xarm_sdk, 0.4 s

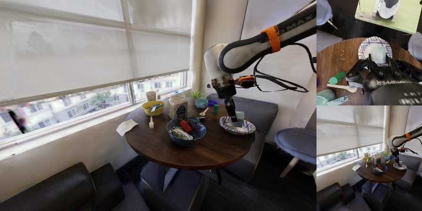R 455 -23 71, -38 -10 -92, -27 96 1, 51. Camera 372 550 348, 69 -62 -38, -69 -72 -7
arm.set_servo_cartesian([454.7, -23.1, 70.6, 179.5, -23.2, -164.2])
arm.set_gripper_position(494)

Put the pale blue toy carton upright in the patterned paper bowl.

arm.set_servo_cartesian([452.6, -23.6, 46.9, 179.7, -22.7, -164.5])
arm.set_gripper_position(105)
